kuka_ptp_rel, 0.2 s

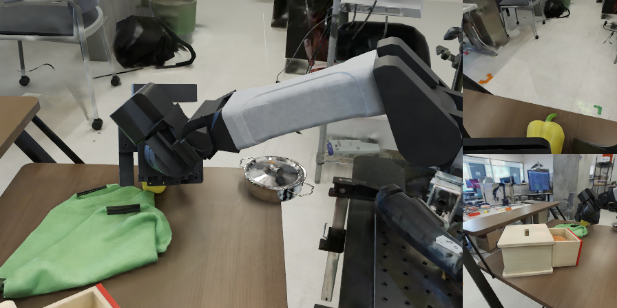R joints 0 168 143 -18 47 41, 662 -98 21, 52 -72 -46, -84 -53 -12, 74. Camera 331 552 498, 25 -82 -52, -96 -30 0

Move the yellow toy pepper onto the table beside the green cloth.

GRIP(32.5)
